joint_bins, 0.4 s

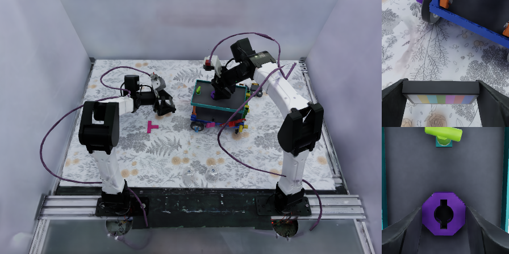R joints 22 112 110 -58 -36 -46, 397 -59 195, 15 69 -71, 98 -20 1, 42. L joints -5 113 65 8 65 34, 428 127 88, 26 -93 -27, -96 -28 5, 64. Camera -194 36 937, 50 1 -86, 0 -100 -1

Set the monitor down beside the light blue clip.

128 128 128 128 128 128 0 110 83 60 188 71 80 64
